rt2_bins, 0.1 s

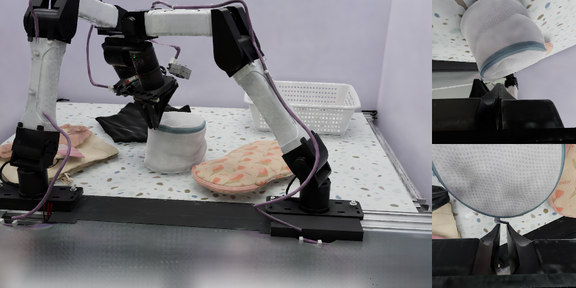R 202 73 128, 28 -20 -94, -52 -86 3, 13. L 290 100 156, -20 -51 -84, 69 -68 25, 0. Camera -948 -181 547, 92 8 -37, 9 -100 1

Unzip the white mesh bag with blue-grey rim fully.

0 128 128 128 128 128 128 255 128 127 124 128 128 128 255
